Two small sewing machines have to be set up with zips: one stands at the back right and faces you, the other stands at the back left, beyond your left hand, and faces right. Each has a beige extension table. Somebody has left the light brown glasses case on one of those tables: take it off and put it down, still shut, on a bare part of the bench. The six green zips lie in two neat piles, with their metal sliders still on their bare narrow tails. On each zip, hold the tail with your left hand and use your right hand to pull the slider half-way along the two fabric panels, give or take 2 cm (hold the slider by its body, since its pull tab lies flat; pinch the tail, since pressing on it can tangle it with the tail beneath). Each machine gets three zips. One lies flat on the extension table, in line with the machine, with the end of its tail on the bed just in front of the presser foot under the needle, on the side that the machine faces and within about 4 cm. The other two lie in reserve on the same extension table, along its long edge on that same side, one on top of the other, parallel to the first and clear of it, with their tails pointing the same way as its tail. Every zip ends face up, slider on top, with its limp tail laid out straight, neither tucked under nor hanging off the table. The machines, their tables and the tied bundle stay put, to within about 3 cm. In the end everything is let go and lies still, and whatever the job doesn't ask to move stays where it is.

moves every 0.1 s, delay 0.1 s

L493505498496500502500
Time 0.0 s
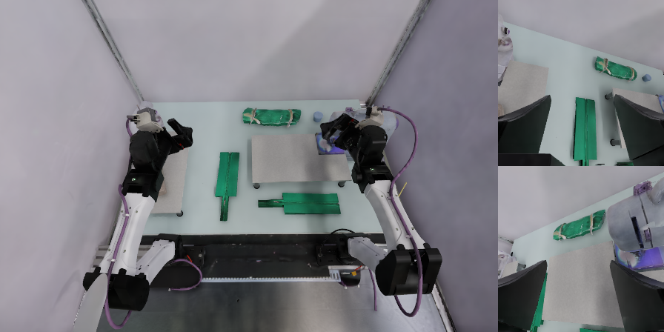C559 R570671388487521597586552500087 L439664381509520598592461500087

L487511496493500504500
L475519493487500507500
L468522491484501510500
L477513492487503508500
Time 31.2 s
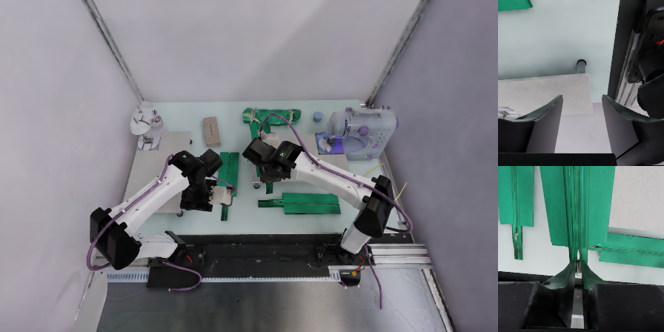C559 R514696354495586551599499511008 L447705333491600502487501401054

R499496502 L510503498503523516500
R499497501 L512502499504523516500
R499497501 L514501501506523516500
R499497500 L516501502507523515500
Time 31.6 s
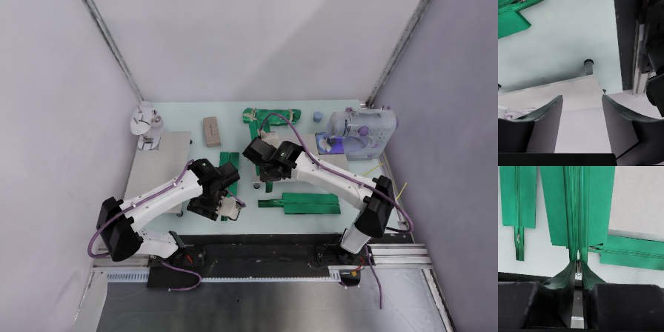C559 R514696354495585553599499512008 L453707332480598507465499407054

R499497500 L518500503508523515500
L521498504509523514500
L524497505510523513500
L528495507511523512500
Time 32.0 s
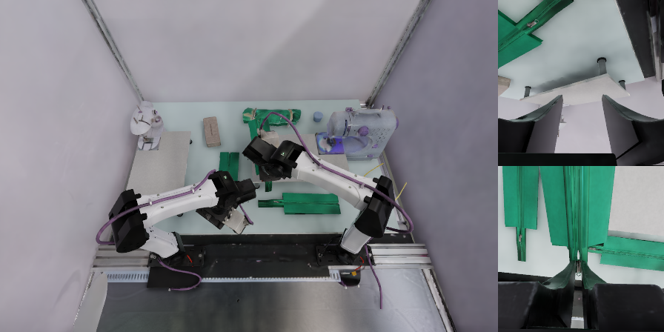C559 R513695355494585553599500512008 L460709331471594518443498418054

L532492509512523511500
L537489510514524509500
R501501499 L541488511514525508500
L545486511515525508500
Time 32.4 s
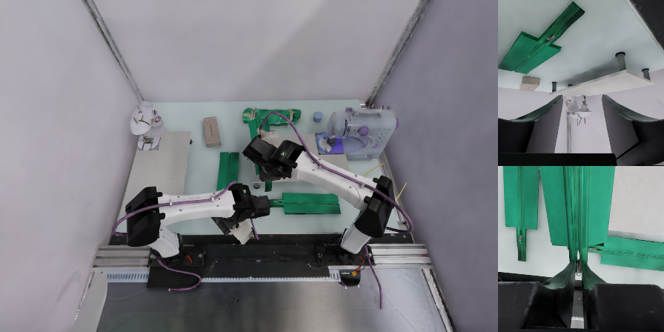C559 R513695355494584553599500512008 L469710331467589532426497433054

L548485512515525508500
L536486511513518506500
L535485511513517505500
L537484511513518504500
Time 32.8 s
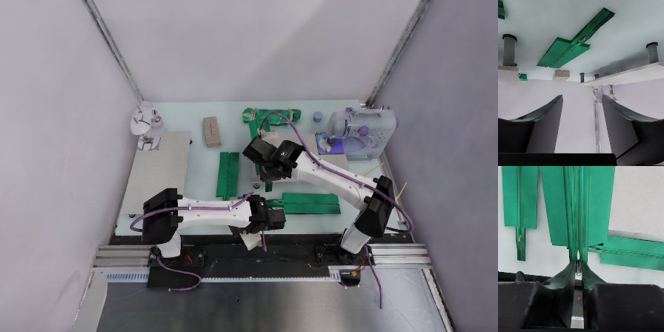C559 R514695355494585553599499512008 L482710333470583547414498449054

L537483509512517504500
L542484509513518504500
L544483509513518504500
L544483509513518504500
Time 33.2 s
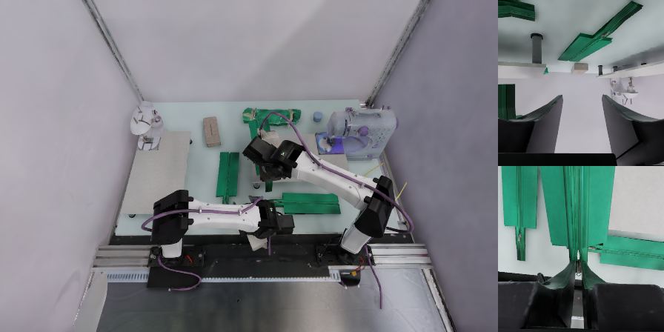C559 R514695355494585553599499512008 L492709335475579557407499462054

L543482509513516503500
L538482508512515503500
L534482507511513502500
L529483506510511502500
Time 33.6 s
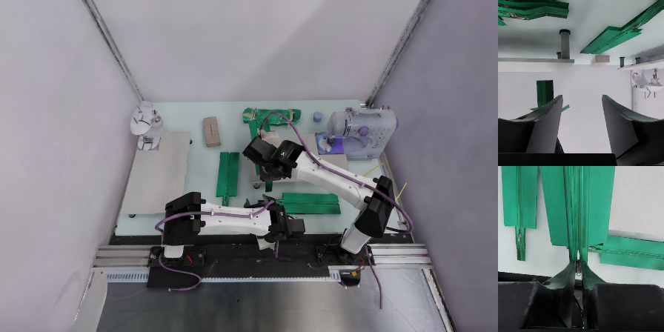C559 R514695355494585553599499512008 L503708337482574565403499475054

L525484505509509502500
L521484504508508502500
L518485503508507502500
L516485503507506501500
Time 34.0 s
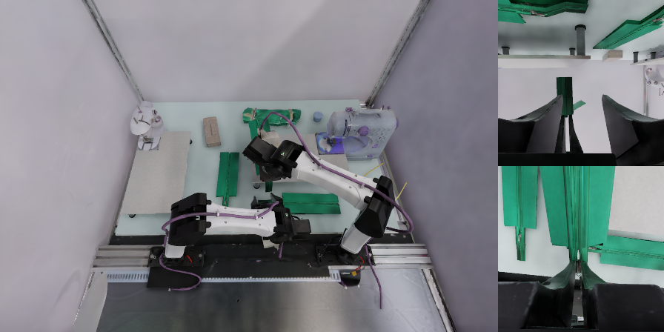C559 R514695355494585553599499512008 L509708338486571569402499481054

L516485502507506501500
L513485502507505501500
L513485502507505501500
L513486502507505501500
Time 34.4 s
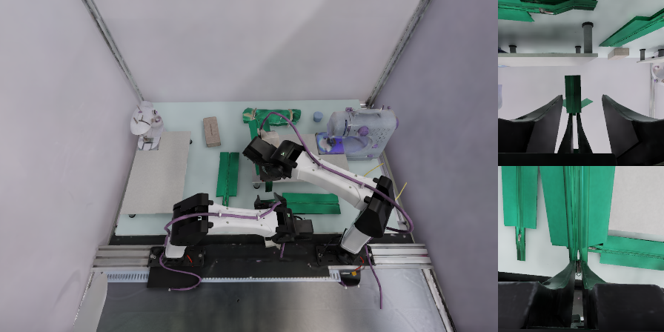C559 R514695355494585553599499512008 L512707338488570570401499485054

L511486501506504501500
L509486501506503501500
L507487501506503501500
L506487501506502501500
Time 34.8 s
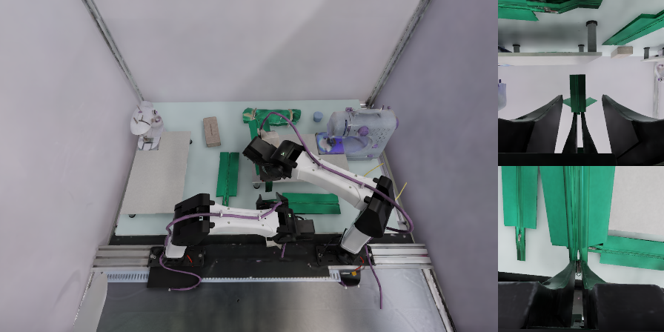C559 R514695355494585553599499512008 L514707339489569571401499486054

L505487500505502501500
L505487500505502501500
L503488500505502501500
L500492501504501502500
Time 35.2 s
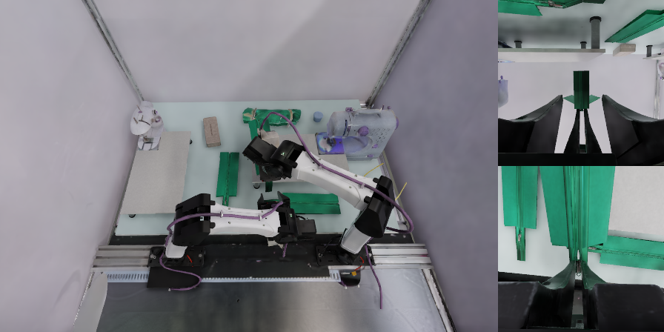C559 R514695355494585553599499512008 L515705339491568573401500487054

L497496501
L497498501
hold
hold
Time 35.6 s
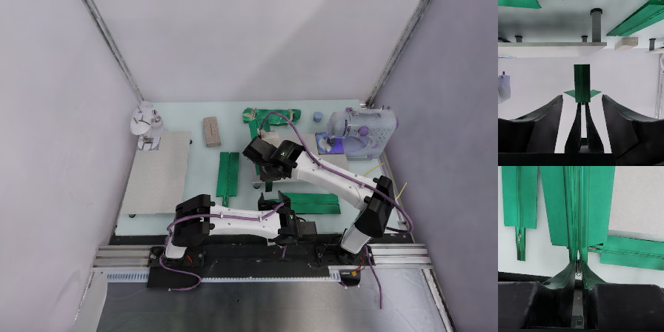C559 R514695355494585553599499512008 L515704339490565575401499488054

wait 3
L500503504
L500505508
L499507514499500498500
L499509519
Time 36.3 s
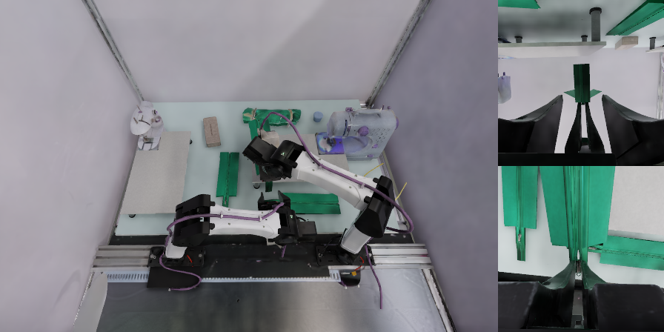C559 R514695355494585553599499512008 L515704339490565575401498489054

L497510518
L497508515
L498506512
L498504511
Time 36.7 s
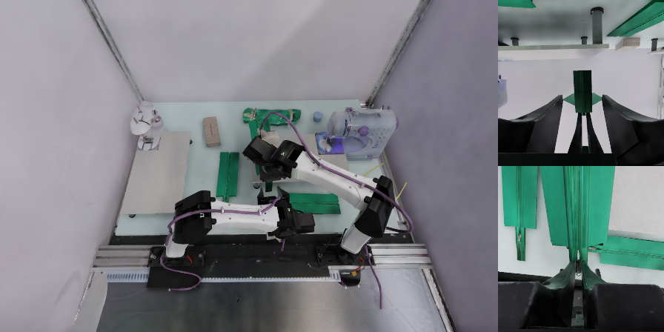C559 R514695355494585553599499512008 L515706344490565575401498488054

L497503509
L496502510
L496501509499499497500
L496501507499499497500
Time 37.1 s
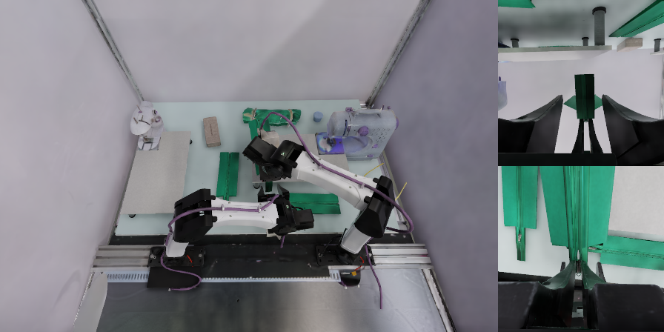C559 R514695355494585553599499512008 L515707347490565575401497489054

L496500506499499497500
L496500504
L496500503
L496500503
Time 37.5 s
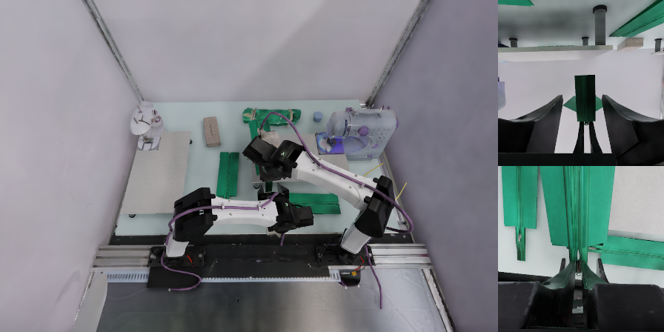C559 R514695355494585553599499512008 L515707348490565575401498488054

L496500502
L496500502499500497500
L496499501
L498498500
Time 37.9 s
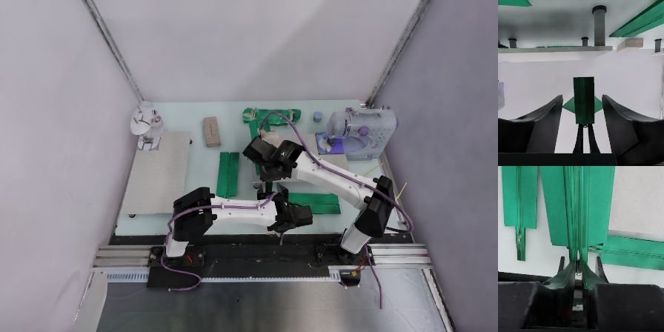C559 R514695355494585553599499512008 L514708349490565575401498488054

hold
L501501499
L501504499
L500503499
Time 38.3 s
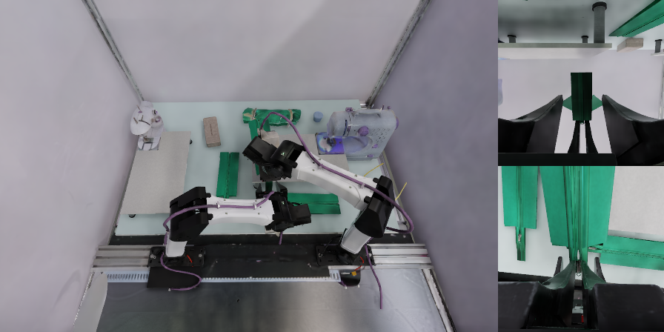C559 R514695355494585553599499512008 L514706349491566575401500488054

L500503499500500501460
L499503499500500501460
L499503500500500501469
L499503500500500501490
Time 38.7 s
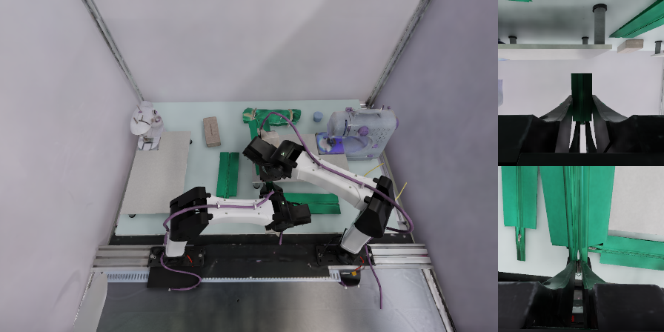C559 R514695355494585553599499511008 L514707349492566575401500489024

L499503500500499501489
L499503499500499501489
R499499507 L499502500
R498498513 L500502500
R497495525 L500502500
R496493535 L501502499
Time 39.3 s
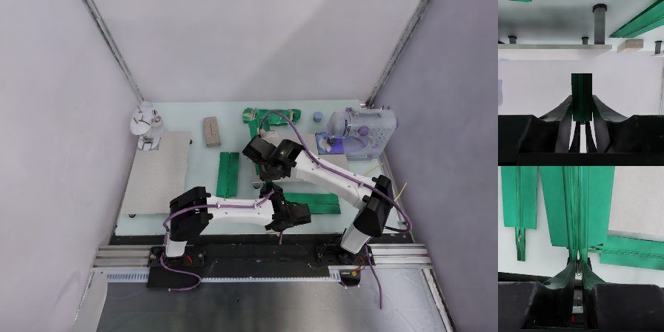C559 R513695355495585552599499511008 L514707349491566575401500488025

R496491543 L502502498
R497490547503500501500 L502502497
R497489546503499500500 L501501498
R497485553507500501500 L502501496
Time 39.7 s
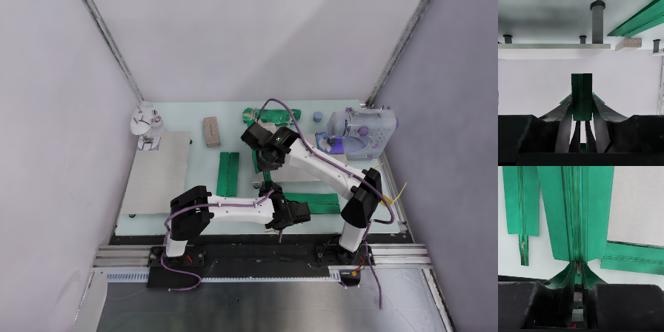C559 R512695363495588547599500512008 L513707351489565575401500486025

R497483560510501501500 L504502494
R498481564512502502500 L505503491497502499490
R499481564515503502500 L506504488496503499490
R500480566518503502500 L507505486495504499490
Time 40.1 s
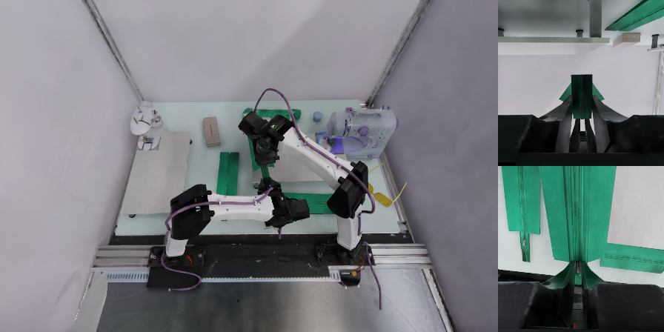C559 R510694368495592538599500514008 L512706353487562577401500484025

R501480561518503502500 L508506485495504499490
R502481555517503502500 L507506486495504499490
R500485541513502501500 L504505490495502499490
R498489530510500501500 L502504495496501500490
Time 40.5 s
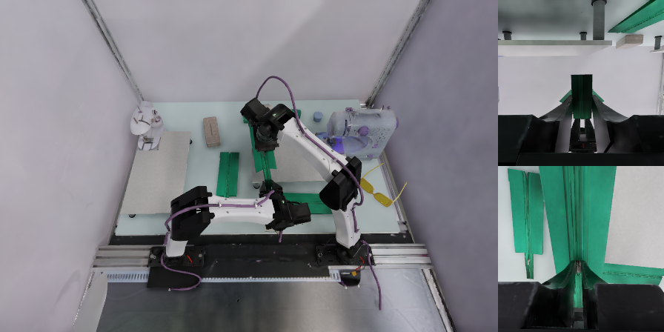C559 R511691381495589546599500511008 L514706350490564576401500487025

R496491523507499501500 L500502498
R496493520505499501500
R497494515504499500500 L500498502
R498497511503499500500 L501497502
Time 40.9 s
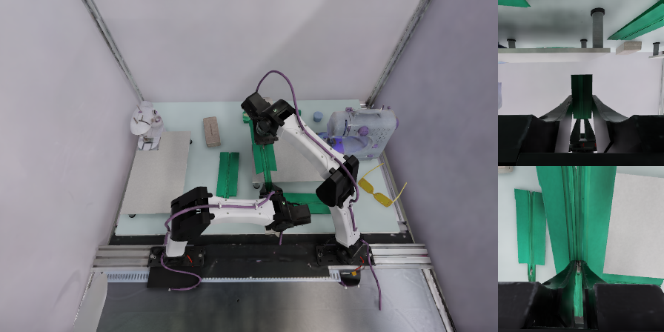C559 R510689387494586551599500510008 L514708349490567574401499488025

R499498508 L501496503
R499499506 L501496503
R499500505 L501496503
R499501503 L502496502
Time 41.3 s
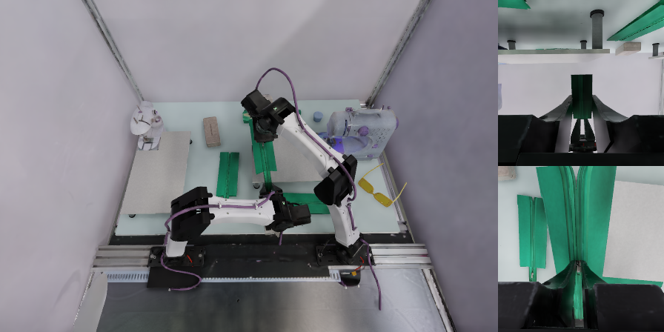C559 R510688389494585552599500510008 L513708349490567573401499488025

R499501503 L502496501
R499501503 L502496501
R499501503 L502496502
R499501503 L501496502
R499501503 L501496502
R499500502 L502496501
R500500502 L501496501
L501497501
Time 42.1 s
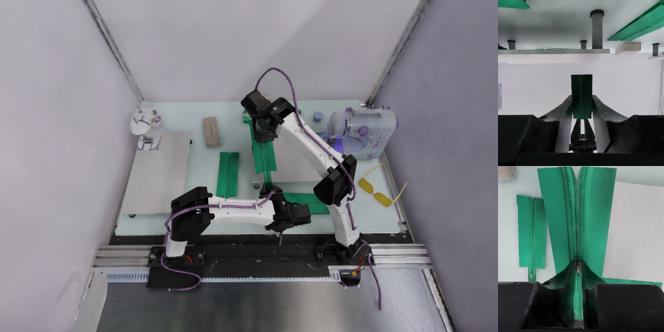C559 R510689389494585552599500511008 L514708349490567573401499488025

L501497502
L501498501
L500498501
hold
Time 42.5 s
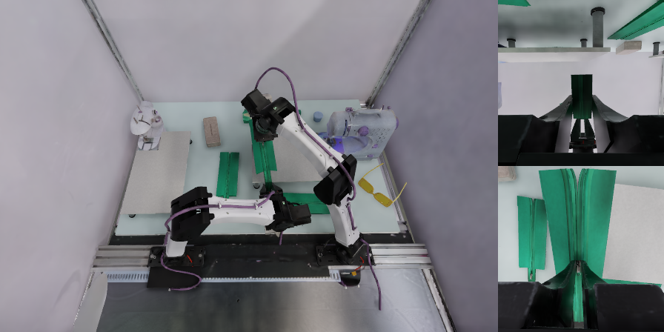C559 R510688390494585553599500511008 L514708349490567574401499488025

hold
hold
R499501499500500500528
R499501499500500500529
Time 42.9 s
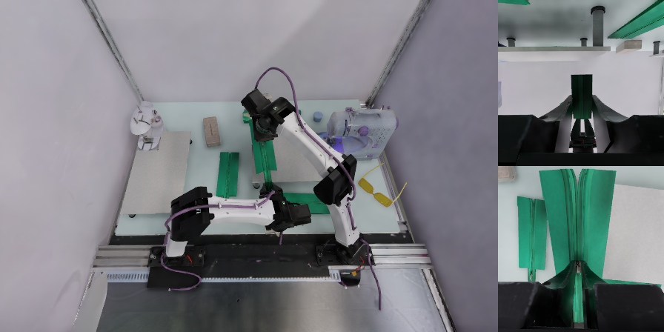C559 R510688390494585553599500511010 L514707349490566574401499488025

R500501499499500500523
R502502496
R503503496
R503503495
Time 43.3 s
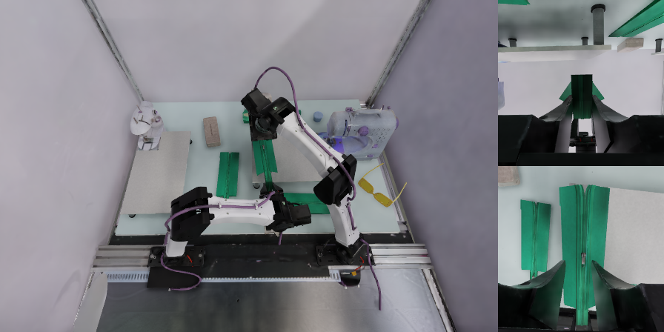C559 R509688391493584554599501511036 L514707349490566575401498489025

R503503496
R502502496
R501502497
R504495491499499500500
R508486485501498501500
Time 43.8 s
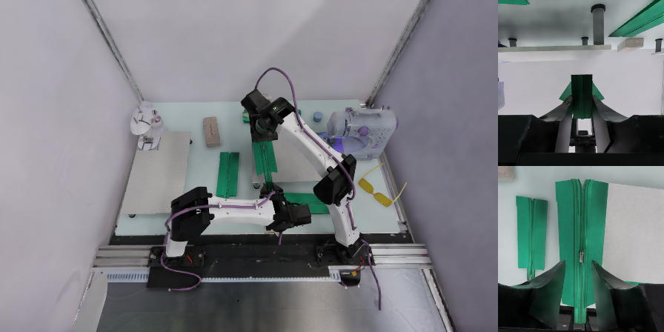C559 R510689390495585552599499511036 L514707349490566575401498489025

R516485474502495501500
R525483465504493502500
R525477466507492504500
R521474470510490507500 L496501498500497496490
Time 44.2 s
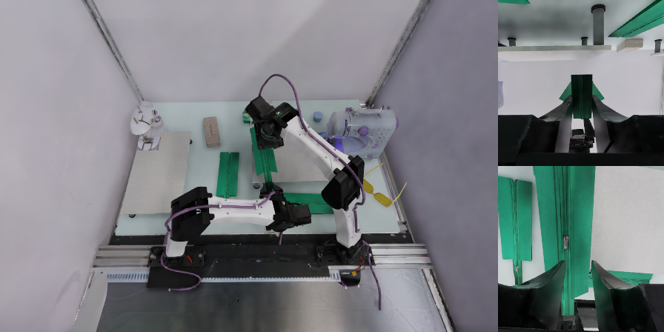C559 R517692382498588548599494513036 L514707349490566575401499489025

R517480474510489508500 L492500496500494492490
R514491477507490506500 L485499493499490487490
R510495481506491505500 L478498491499486483490
R503493490506493506500 L472498490499483481490
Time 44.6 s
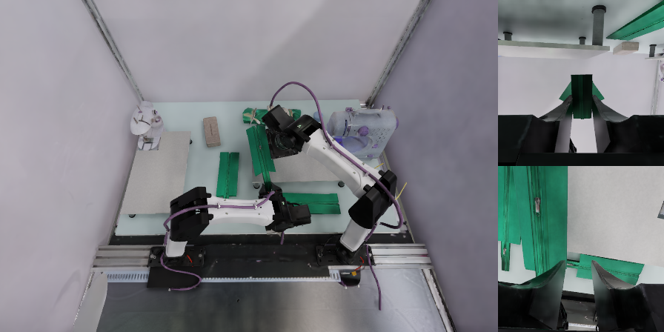C559 R525688372493585552598496520036 L512706349491566575402506483025

R501494494505494505500 L470498490499482479490
R497492498505495505500 L469499491499481480490
R496491500504496505500 L468499492499480480490
R496492500504497505500 L469497494499480480490
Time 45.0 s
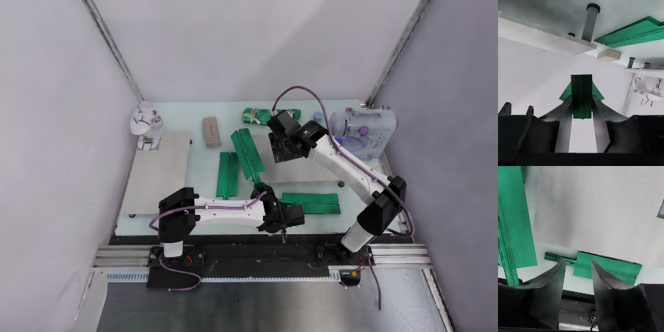C559 R527689370490584553597496524036 L506704346494567574410527467025

R497492500503498505500 L467497495499479481490
R497492499503498504500 L464495498499479482490
R497492499503498504500 L463494500499478482490
R497492499503498504500 L461492504499478483490
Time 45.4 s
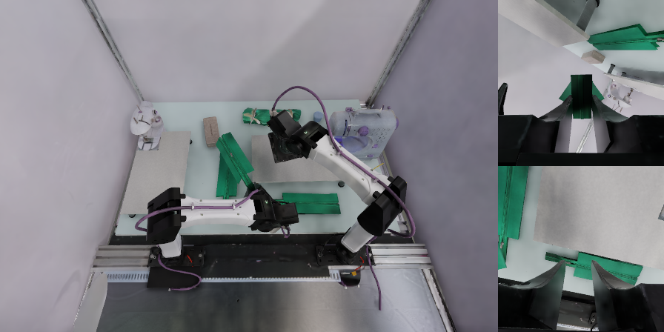C559 R526688370488583554597497525036 L500700345495568574425546453025

R498494499502499503500 L461491505499478483490
R498498500 L461489507498478483490
R498501501 L461488508498478484490
R500503501 L461485510498479484490
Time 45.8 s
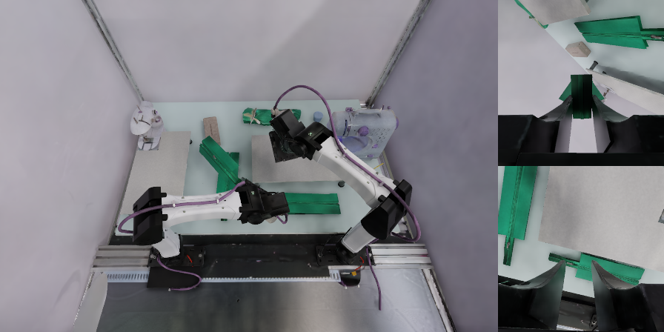C559 R526686370485581556597500526036 L490694347494568573447560440025

R500503500 L463483512498479484490
R500503500 L465478515498480483490
R500503500 L468474517498481481490
R501503500 L479480512499486486490
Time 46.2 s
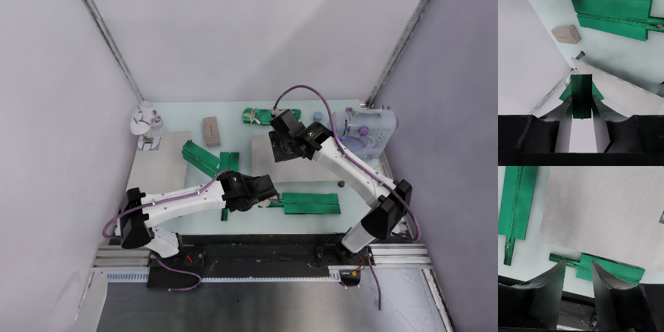C559 R526686370485581556597500526036 L479688351490570571472567431025

R501503500 L481479513499488486490
R500503500 L482479515498489486490
L484482515498490488490
L481476518499489485490
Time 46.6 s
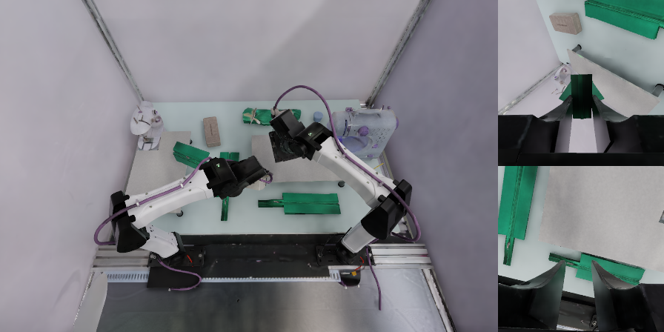C559 R526686370485582556597500526036 L473681356491571570492570429025

L482474518499489484490
L485479516498491486490
L481477516499489484490
L479478515499489484490
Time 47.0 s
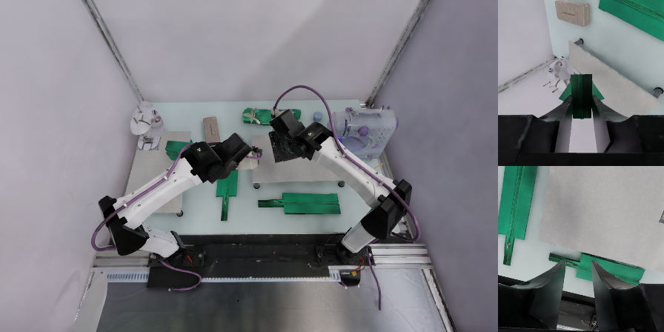C559 R526686370485582556597500526036 L466673362492571570511570430025

L482482511499491486490
L478480511500489484490
L476480510499489483490
L481485508499491486490
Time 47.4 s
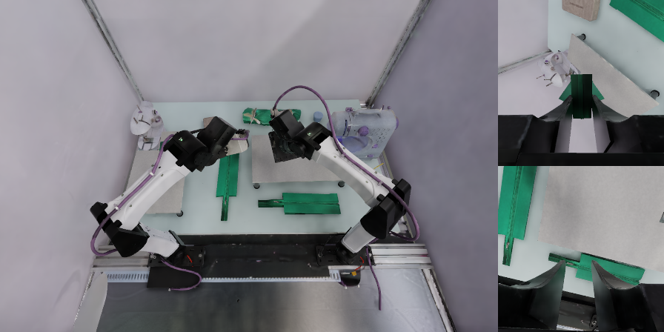C559 R526687370485582555597500526036 L459666366493572569529568433025

L476484507500489484490
L475486504500488483490
L480490504499491486490
L475487503500488484490
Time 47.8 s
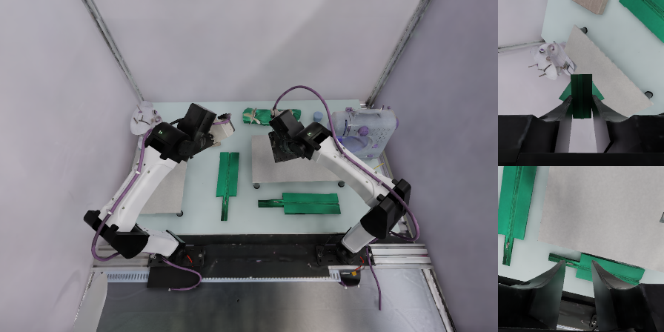C559 R526687370485582555597500526036 L449661369493572569547563438025

L474488501500488483490
L480492501500491486490
L475491499501489485490
L475491497501489483490
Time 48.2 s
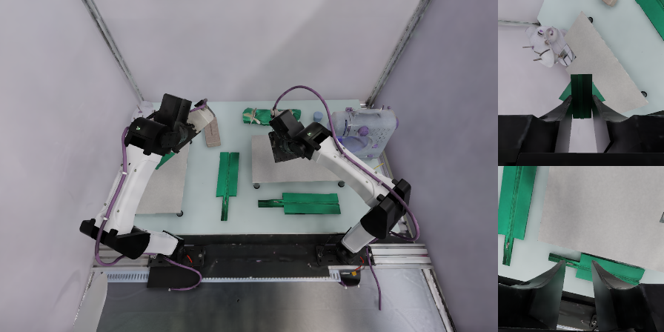C559 R526687370485582555597500526036 L439658369491573568562557447025

L480493498501491485490
L473492498502489484490
L475494496502490483490
L481495497501493485490
